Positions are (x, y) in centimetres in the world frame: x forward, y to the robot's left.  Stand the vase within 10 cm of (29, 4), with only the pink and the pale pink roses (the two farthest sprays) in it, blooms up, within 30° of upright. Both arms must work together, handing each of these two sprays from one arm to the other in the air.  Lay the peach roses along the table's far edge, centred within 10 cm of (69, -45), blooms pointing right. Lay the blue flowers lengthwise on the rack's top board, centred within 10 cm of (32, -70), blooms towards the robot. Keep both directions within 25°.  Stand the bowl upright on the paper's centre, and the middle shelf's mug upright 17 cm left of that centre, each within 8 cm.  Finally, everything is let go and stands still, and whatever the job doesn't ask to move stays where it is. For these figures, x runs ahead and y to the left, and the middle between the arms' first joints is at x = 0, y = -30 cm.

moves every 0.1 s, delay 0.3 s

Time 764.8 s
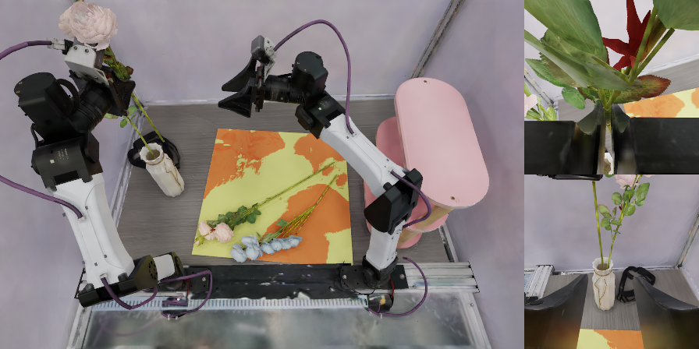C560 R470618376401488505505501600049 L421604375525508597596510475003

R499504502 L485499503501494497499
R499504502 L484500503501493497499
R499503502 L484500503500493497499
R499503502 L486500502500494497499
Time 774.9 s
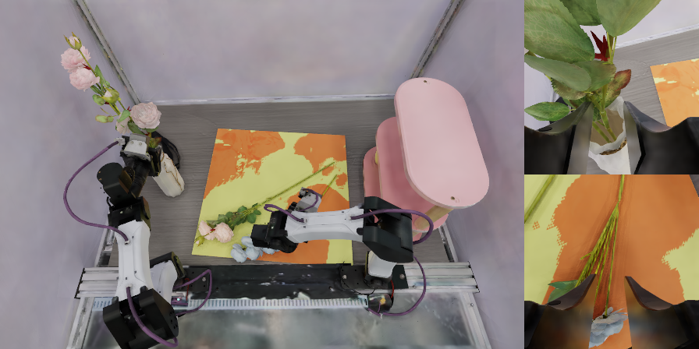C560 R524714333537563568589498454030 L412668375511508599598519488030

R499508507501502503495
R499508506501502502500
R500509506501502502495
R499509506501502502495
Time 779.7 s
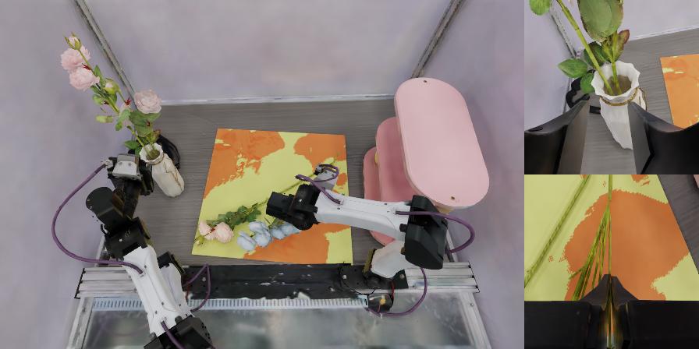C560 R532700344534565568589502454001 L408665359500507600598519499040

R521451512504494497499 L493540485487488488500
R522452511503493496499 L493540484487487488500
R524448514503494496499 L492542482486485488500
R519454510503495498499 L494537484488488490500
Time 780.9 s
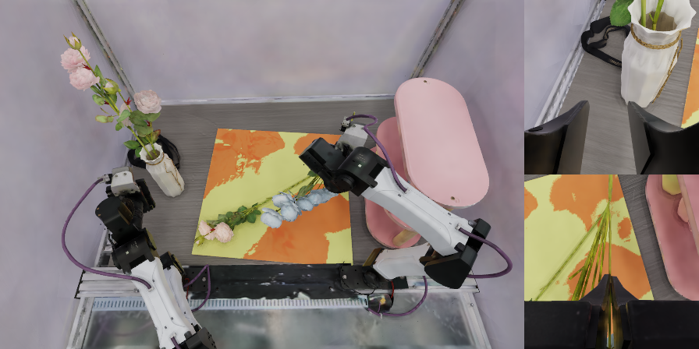C560 R546667357528561574594500465001 L400681347471528591596505529040

R515459503503492501499 L498530487490492492500
R516458504503491501499 L499527488492493493500
R520453507504492502499 L499526489492493493500
R516460504504493502499 L500524491493494494500
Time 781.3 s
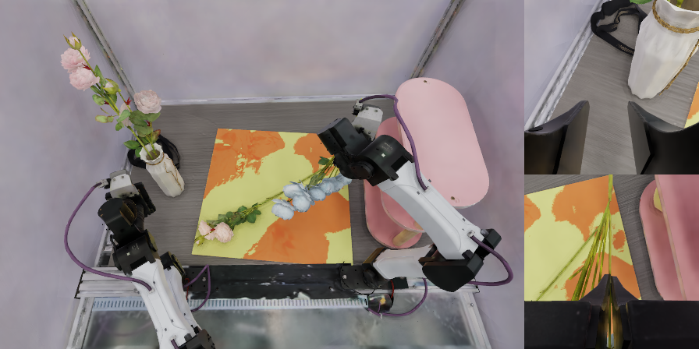C560 R551657360525561575595499469001 L399685344464535586593503538040

R514463504503491501499 L501522493494496494500
R513465505502490500499 L502520494495498495500
R518458508503490500499 L502519494495498495500
R514465506504492501499 L503519495495499495500
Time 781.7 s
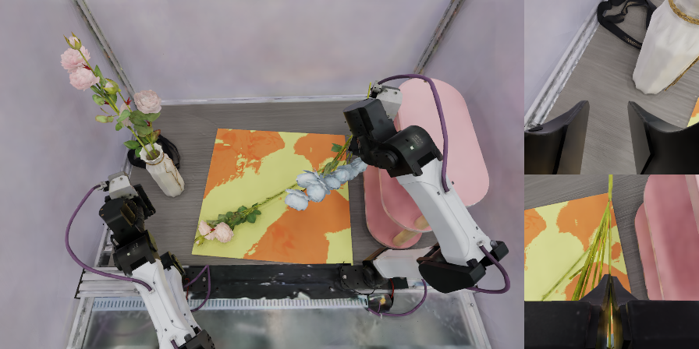C560 R558646364522559578596501472001 L398687342461538584591502542040

R514467504504490500499 L503518495495499496500
R516469504504488500499 L503516496496499496500
R521462508506488501499 L502510497497499498500
R516467506506490501499 L501504498
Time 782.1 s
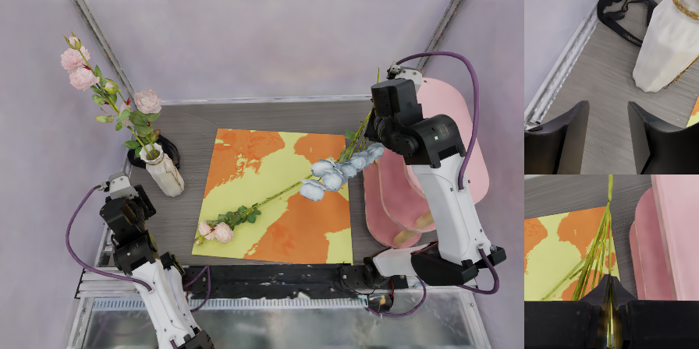C560 R564637367519557580597501476001 L398689342461540583591501542040

R514470505506488501499
R517474505506486500499
R525471508508486500499
R518475505508488500499
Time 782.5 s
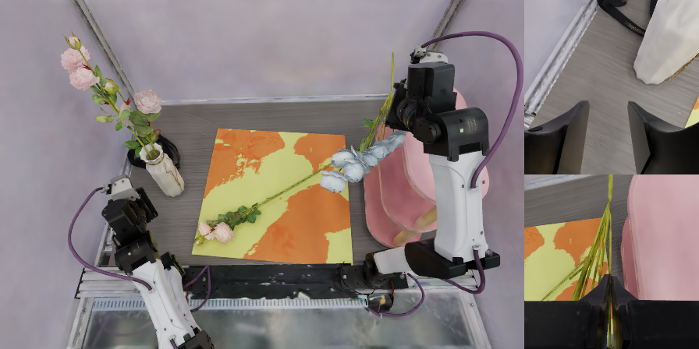C560 R573629371516555582598501480001 L398692341461544581590500544040

R514474505510485500499
R514474507511484500499
R524470510513484500499
R518471510513487499499
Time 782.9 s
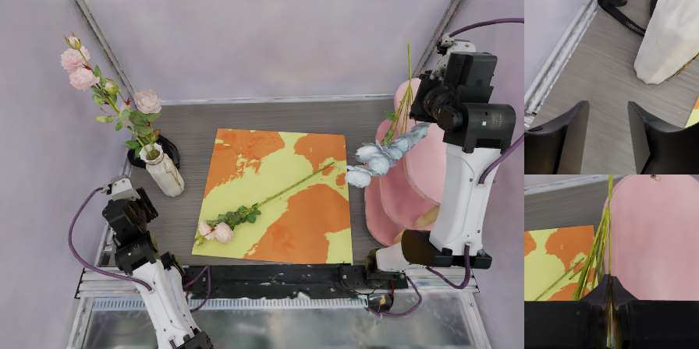C560 R584625373513553583599501484001 L398692341461544581590500544040

R513471511514484498499
R514471511516483498499
R518467511517483497499
R524469512518486497499
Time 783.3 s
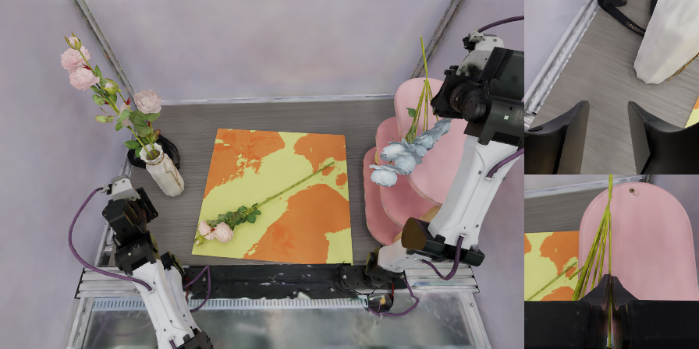C560 R596623375508551585599503489001 L398692341461544581590500544040

R518472514517484496499
R508483513512485496499
R502492511508487496499
R493502511503489496499
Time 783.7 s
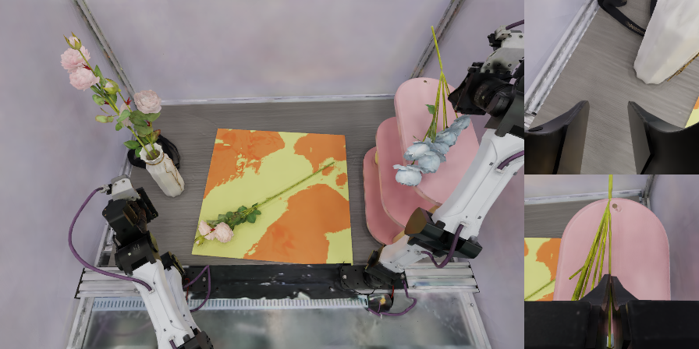C560 R606622378501545589600504496001 L398692341461544581590500544040

R490506509500491496499
R489506508500493497499
R490506507499494498499
R491507505499496498499
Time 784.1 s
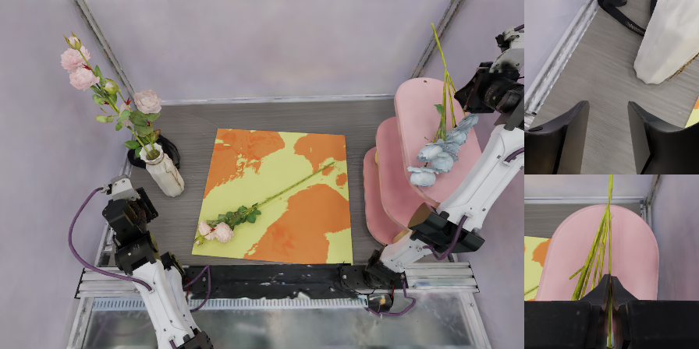C560 R611624380496545589600503503001 L398692341461544581590500544040

R493504504499497498499
R493505503499497498499
R493501503500498497499
R494500502501498498499
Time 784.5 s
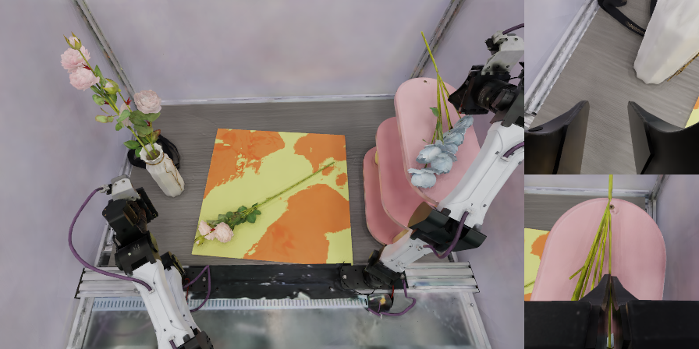C560 R610628382493548587600503507001 L398692341461544581590500544040

R494500502500498498499
R494499502501497498499
R494499502501498498499
R494499502501498498499
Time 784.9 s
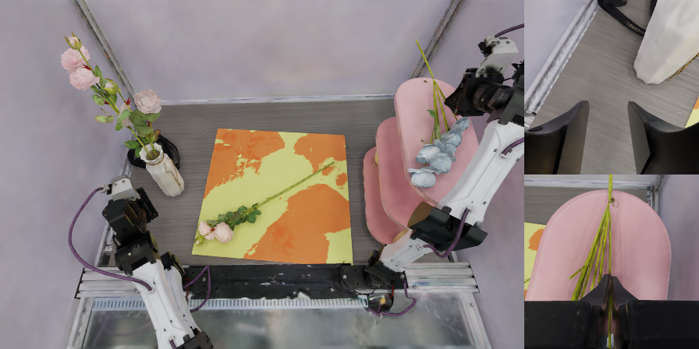C560 R610631383493551585600503507001 L398692341461544581590500544040

R494499502
R494497501501498498499
R494496501502498499499
R493495500502498499499
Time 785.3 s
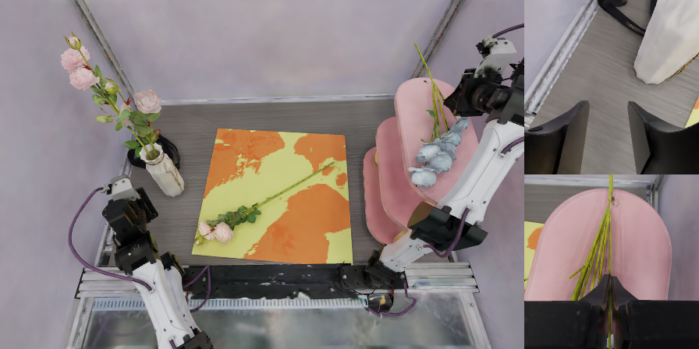C560 R610632383493552585600502507001 L398692341461544581590500544040

R493495500502498499499
R494496500502498499499
R494495500
R496495499
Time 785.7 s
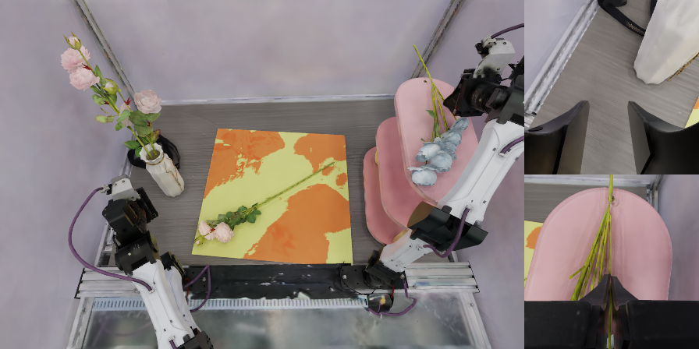C560 R610633383493553585600502507001 L398692341461544581590500544040

R496495499
R498495499
R498495499
R498495499
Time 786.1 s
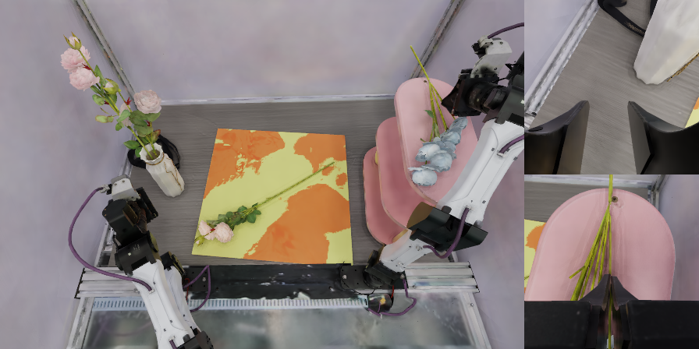C560 R609633384492552585600501508001 L398692341461544581590500544040

R499495499
R499496499
R499496500
R499497500
R499497500
R500498500
R500498500
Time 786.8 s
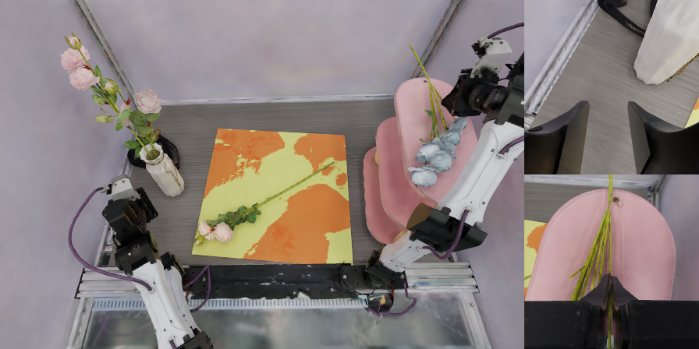C560 R608632383492552585600501509001 L398692341461544581590500544040

R500498500
R501498500
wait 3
R500499501500500500514
R500499501500500500511
R500499501500500500510
hold
R501503501
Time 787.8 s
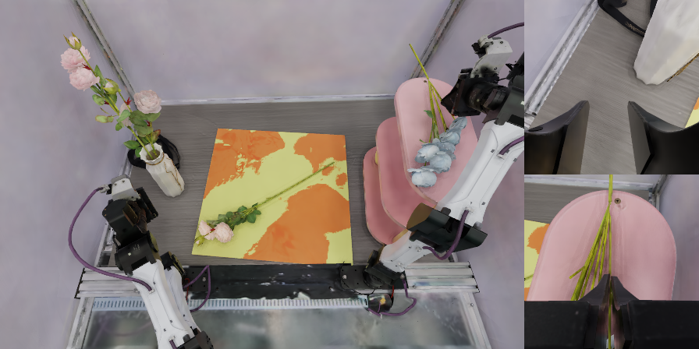C560 R608632383492551586600500509007 L398692341461544581590500544040

R501504501
R501499500501500501500
R501494499503500501500
R497484497507499500500
R493475495511498499500
R479473493510494495500
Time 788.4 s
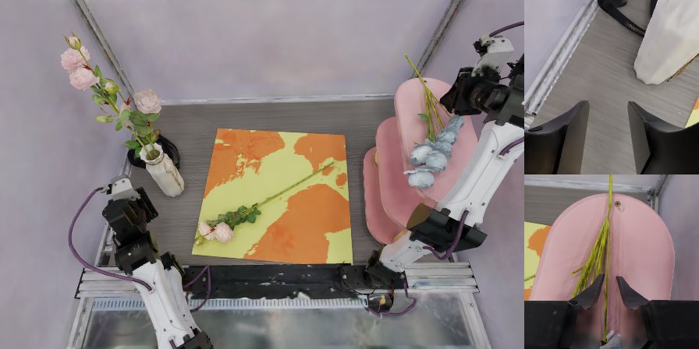C560 R608631383492550586600500509012 L398692341461544581590500544040

R466475492508490491500
R469486495504491492500
R466498497500489490500
R467506495497489487500
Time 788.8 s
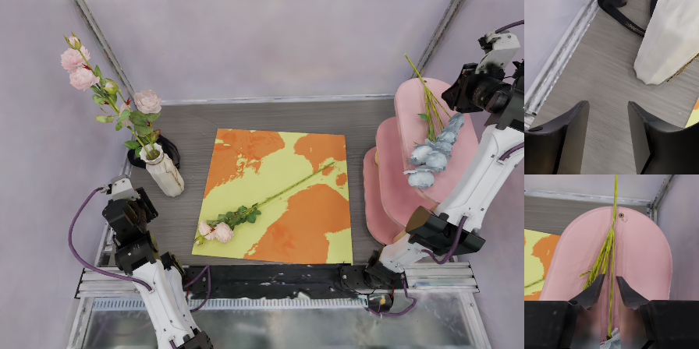C560 R605625382490543590599498512012 L398692341461544581590500544040

R467510495496489486500
R463517491494488485506
R466523488493489484506
R471528488491491485505
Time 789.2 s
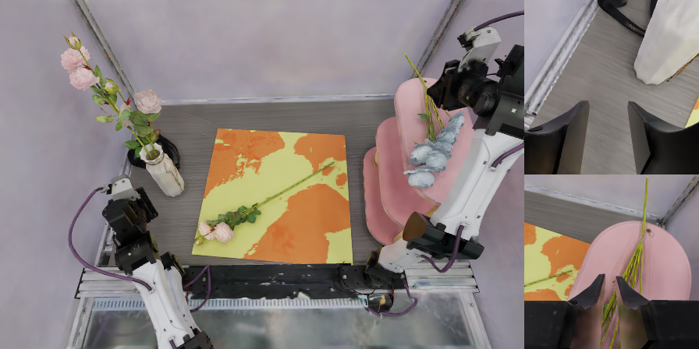C560 R593621382481541589596490524012 L398692341461544581590500544040

R472532488490490484500
R474534488490490484500
R476535488490490484500
R475536487490490484500
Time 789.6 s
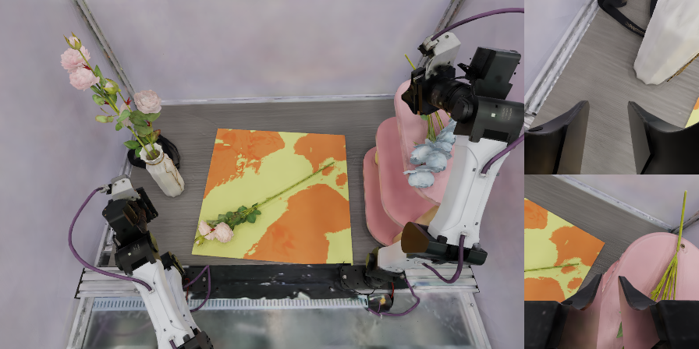C560 R579624380473545585590480539017 L398692341461544581590500544040

R476536486491489483500
R479535487492490484500
R479536486492489483500
R479537486492489482500
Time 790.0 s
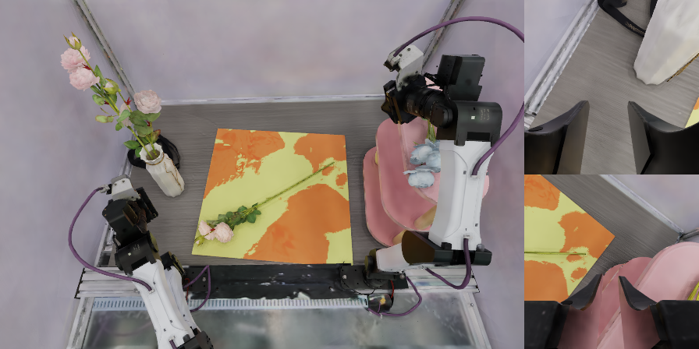C560 R568631377468553578581473552017 L398692341461544581590500544040

R481536487492489483505
R481538486492489483506
R482539486492489482505
R483537486493489483500
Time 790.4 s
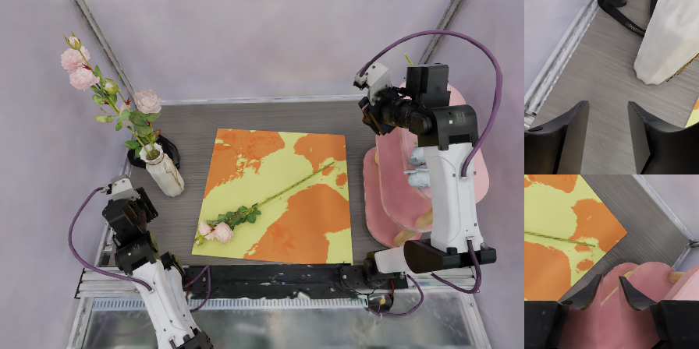C560 R557639374464561570569468564018 L398692341461544581590500544040

R481537486494488482500
R482538486494488482500
R483536487494489483500
R482536488495488483500
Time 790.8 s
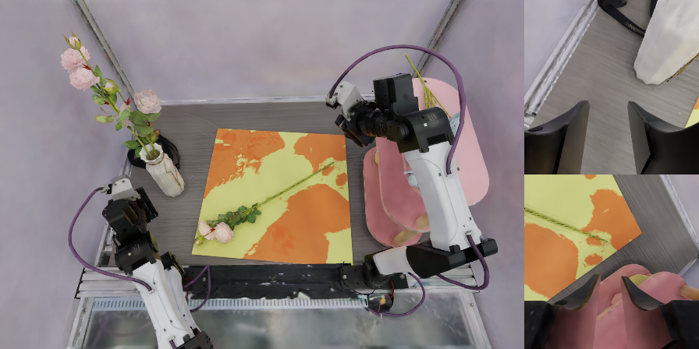C560 R548648370462570561556465575023 L398692341461544581590500544040

R482538489495488482500
R482541491494488482500
R480542492494487482505
R480543493495487482505
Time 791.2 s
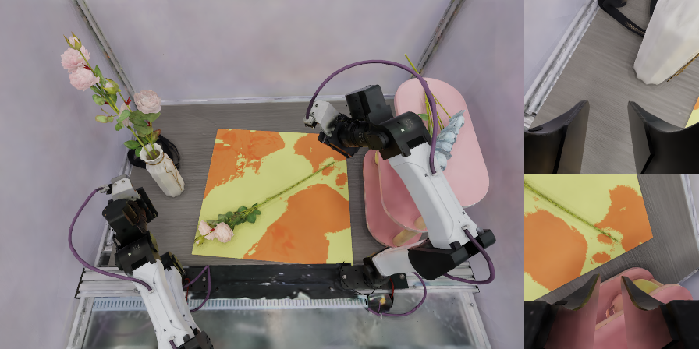C560 R540656365463577552541463583023 L398692341461544581590500544040

R481541493495487483500
R480542492496487483500
R479542493496486483500
R481541493496487483500
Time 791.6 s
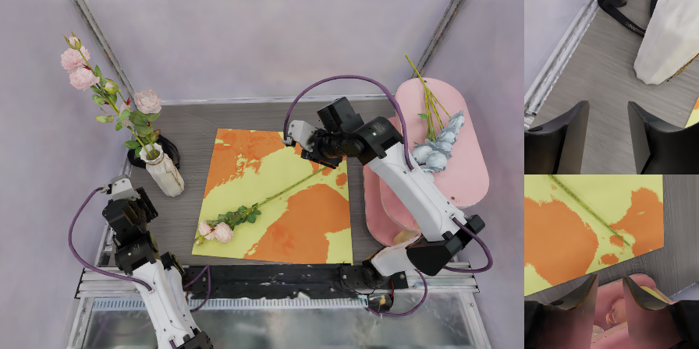C560 R531665361466584542524464590027 L398692341461544581590500544040

R481543495495486482500
R481545496495485482500
R485542496495486483500
R485544498494484483500
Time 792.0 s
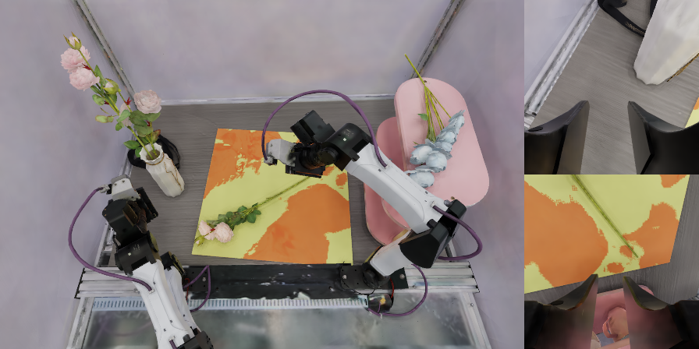C560 R522675358469589534507467594027 L398692341461544581590500544040

R486545501493483483500
R490540502494484485500
R490540506494483485506
R490536509493481487506
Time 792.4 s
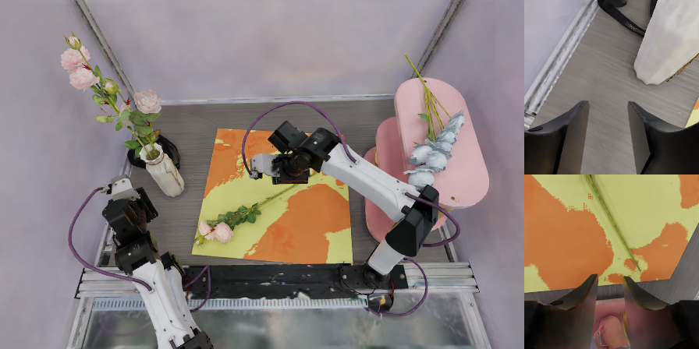C560 R514686357476594524491473596027 L398692341461544581590500544040

R491529509494483489500
R492535509491481489500
R497538507490480488500
R499534506490482489500
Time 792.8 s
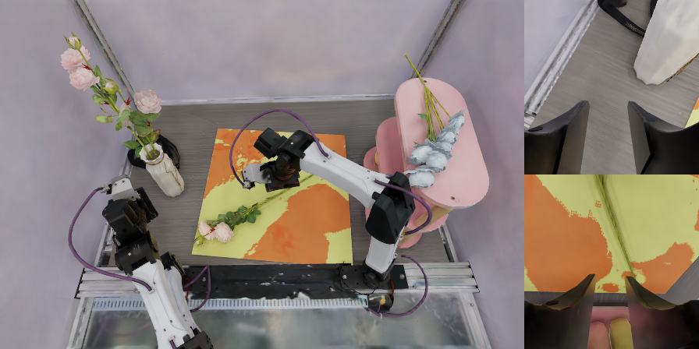C560 R510698359485598516475481595033 L398692341461544581590500544040

R503535503491484489500
R507531500491487490500
R509526499493489491500
R508523499493491492500
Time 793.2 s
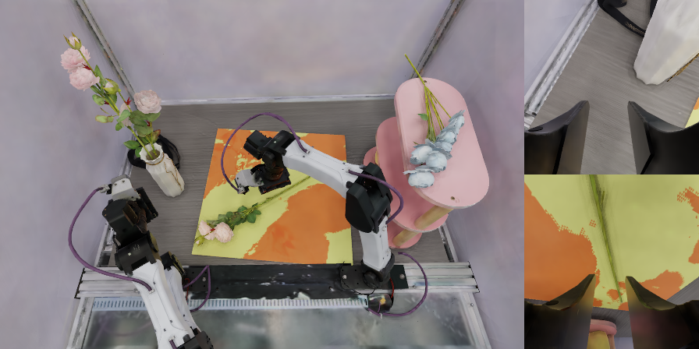C560 R504708363489599507460489591033 L398692341461544581590500544040

R508520499494492493500
R508516499495494494500
R509514498496495495500
R509513497496496495500
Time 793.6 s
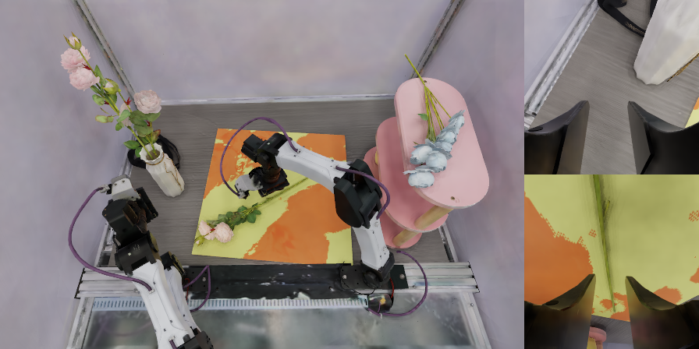C560 R504715364494600502453495588033 L398692341461544581590500544040

R509514497496496495500
R510517496496496494500
R511519495496497494500
R512518495496497494500
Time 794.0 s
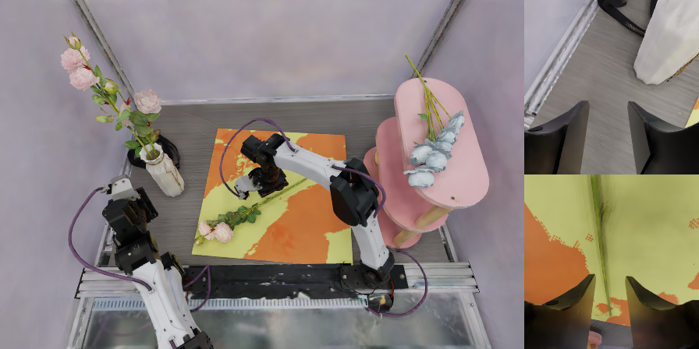C560 R503717365494600501450496587033 L398692341461544581590500544040

R513516493495497494500
R514515492495497493500
R515515491494497493500
R516515491494497493500
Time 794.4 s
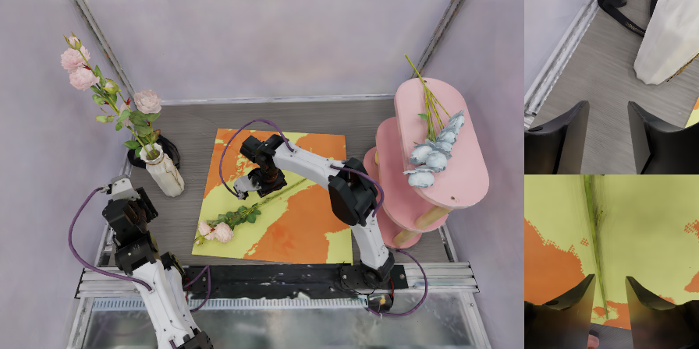C560 R502718366493600502450494586033 L398692341461544581590500544040

R516514491494497493500
R515513492495498493500
R511508493496499494500
R508503494498499496500
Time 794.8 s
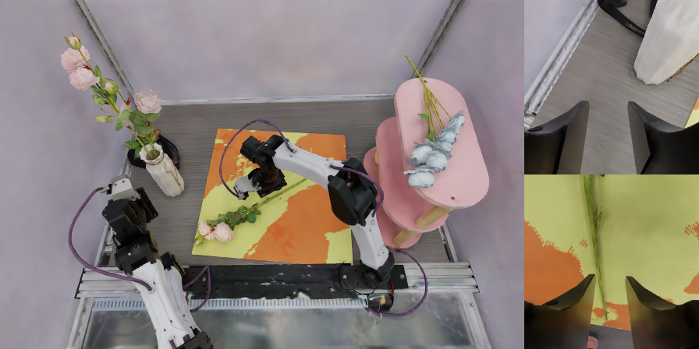C560 R503719366493600501449495586033 L398692341461544581590500544040

R505499496
R503498498
R501496500
R500496501
